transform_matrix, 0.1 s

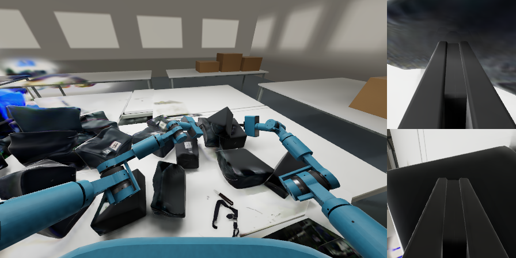R 872 -353 97, 81 42 -42, -43 -8 -90, 0. L 775 -47 131, 70 -51 -50, -72 -53 -46, 0. Base. Camera 56 2 607, 83 0 -56, 0 -100 0
right matrix: 0.411 -0.425 0.807 0.872 -0.905 -0.080 0.418 -0.353 -0.113 -0.901 -0.418 0.097; gripper: 0.000
left matrix: 0.031 -0.718 0.696 0.775 -0.677 -0.527 -0.513 -0.047 0.735 -0.455 -0.502 0.131; gripper: 0.000
base: 0.000 0.000 0.000

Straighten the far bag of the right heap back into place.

right matrix: 0.422 -0.435 0.796 0.869 -0.898 -0.080 0.432 -0.348 -0.124 -0.897 -0.424 0.094
left matrix: 0.032 -0.718 0.696 0.775 -0.677 -0.528 -0.514 -0.047 0.736 -0.454 -0.502 0.131
